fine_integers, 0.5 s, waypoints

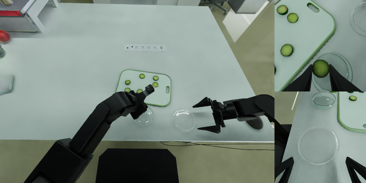R 391 -260 46, 1 79 -62, 100 -1 0, 98. L 439 -12 60, 31 -49 -81, -84 -54 0, 31. Base. Camera 218 22 577, 49 -1 -87, 1 -100 2
39143,-25999,4568,-16840,-16762,-8225,9844,43855,-1184,6032,24059,-13152,7689,3106,0,0,0

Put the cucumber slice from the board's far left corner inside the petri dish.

39145,-26007,4563,-16854,-16759,-8220,9998,42388,-1688,5656,23830,-13420,7736,2900,-1,0,1
